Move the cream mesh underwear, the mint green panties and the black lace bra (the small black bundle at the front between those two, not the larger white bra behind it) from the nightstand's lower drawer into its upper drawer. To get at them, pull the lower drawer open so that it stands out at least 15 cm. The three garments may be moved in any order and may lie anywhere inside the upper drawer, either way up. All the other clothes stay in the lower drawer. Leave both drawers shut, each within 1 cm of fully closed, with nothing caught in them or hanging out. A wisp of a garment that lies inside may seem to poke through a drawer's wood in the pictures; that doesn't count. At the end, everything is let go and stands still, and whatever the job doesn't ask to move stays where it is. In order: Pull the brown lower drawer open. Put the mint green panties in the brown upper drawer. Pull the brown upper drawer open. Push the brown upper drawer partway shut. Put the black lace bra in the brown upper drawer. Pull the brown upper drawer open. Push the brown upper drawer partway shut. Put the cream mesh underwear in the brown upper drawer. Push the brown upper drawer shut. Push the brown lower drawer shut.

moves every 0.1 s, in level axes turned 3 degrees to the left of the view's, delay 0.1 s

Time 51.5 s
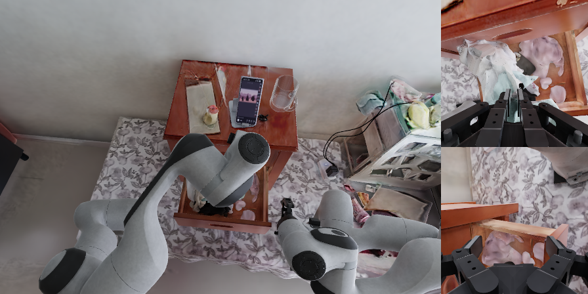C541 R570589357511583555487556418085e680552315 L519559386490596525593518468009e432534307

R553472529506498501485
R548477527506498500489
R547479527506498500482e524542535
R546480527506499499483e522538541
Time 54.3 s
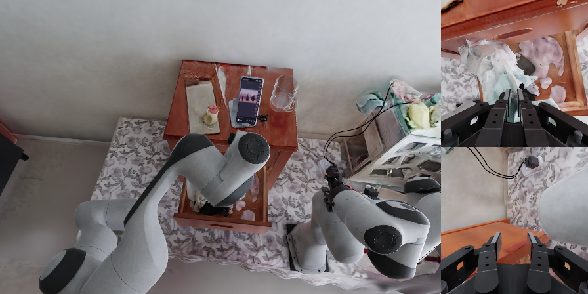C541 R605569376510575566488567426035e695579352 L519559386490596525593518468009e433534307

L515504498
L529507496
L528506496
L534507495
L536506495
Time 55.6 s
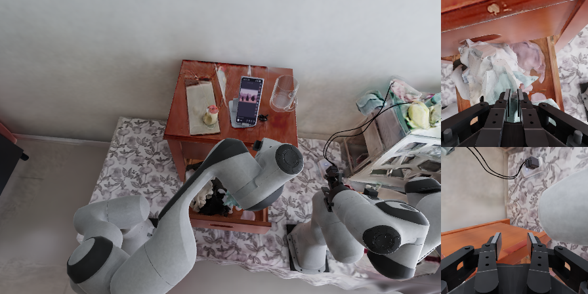C541 R605569376510574566488567426035e695578352 L539567384489596526594519471009e445534312

L509507499
L508507499499498499491
L507507499
L507506499
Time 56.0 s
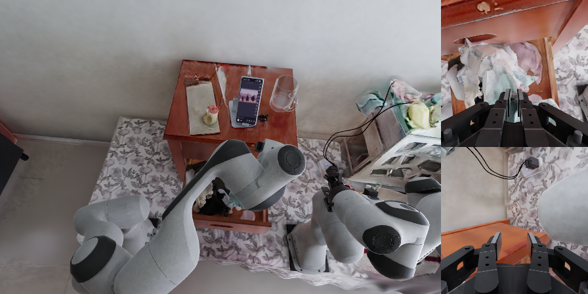C541 R605569376510574566488567426035e695578352 L541569385490596526595518473009e446534312

L506505499499498499491
L505503498
L503501498
L502500499
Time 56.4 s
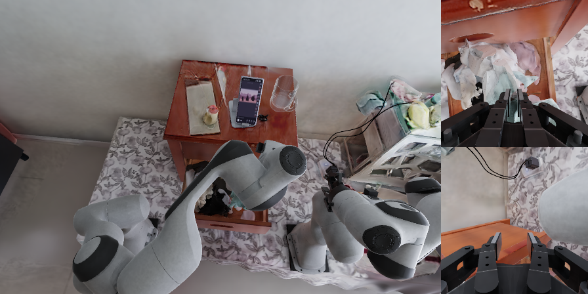C541 R605569376510574566488567426035e695578352 L542571385490596526595517474009e447535312

L502500499
L502500499
hold
hold
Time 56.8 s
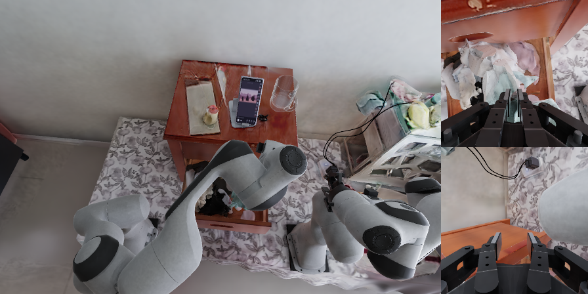C541 R605568376510574566488567427035e695578352 L543571384490596525595516475009e447535312

L500503499
L499506499
L499507500
L499509500
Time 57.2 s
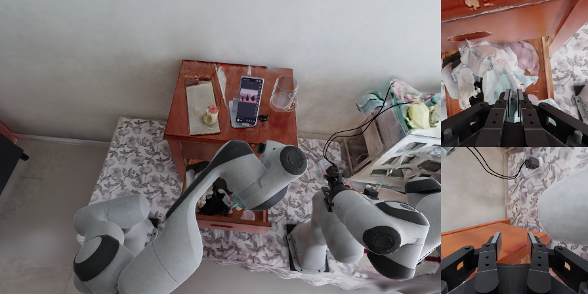C541 R605568376510574566488567427035e695578352 L543571384490596525595516474009e447535313

L498511501
L498512502
L497513503
L497513503
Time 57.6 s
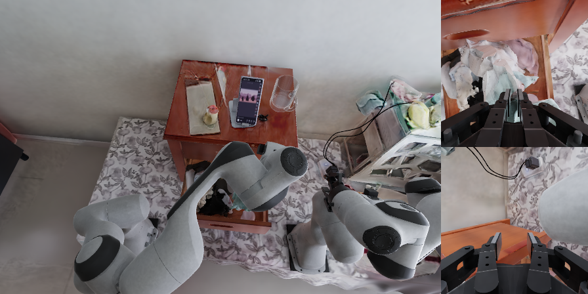C541 R605568376510574566488567427035e695578352 L544573384490597524595516474009e447535312

L496512502
L496513502
L496513502
L496512502
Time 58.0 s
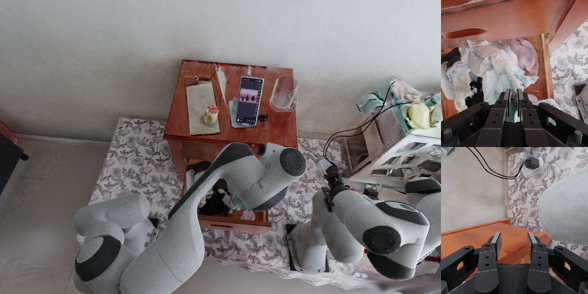C541 R605568376510574566488567427035e695578352 L544576384490597524595516474009e448535312

L496513501
L495513501
L495513501
L495513501
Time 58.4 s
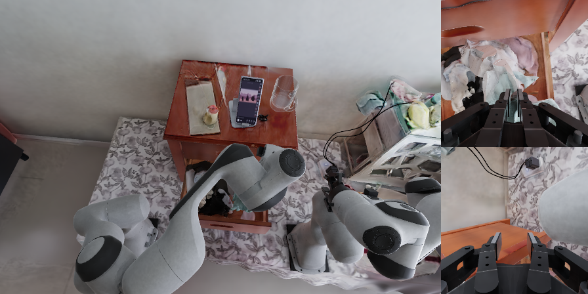C541 R605568376510574566489567427035e695578352 L544578384490597523595516474009e448535312

L495513501
L495512501
L494512501
L494513501
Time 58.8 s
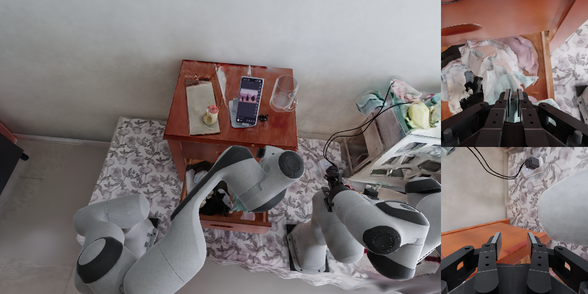C541 R605568376510574566489567427035e695578352 L545581384490597523595516475009e448536311

L494512500
L494513500
L494513500
L494512501
